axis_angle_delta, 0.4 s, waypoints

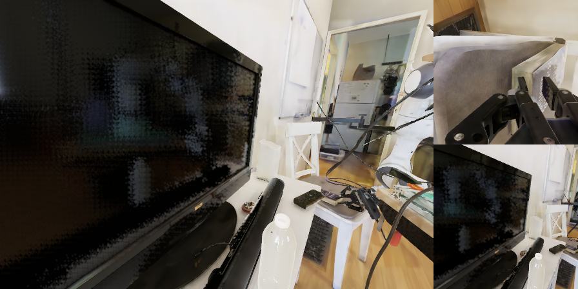R 599 34 -102, 57 57 -60, 41 43 80, 25. Camera -347 527 403, 94 22 -24, 24 -97 3

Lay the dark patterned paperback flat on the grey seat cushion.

position: 0.4 0.5 -0.3; rotation: 0.70 -0.44 0.57 1.7; gripper: 2.5
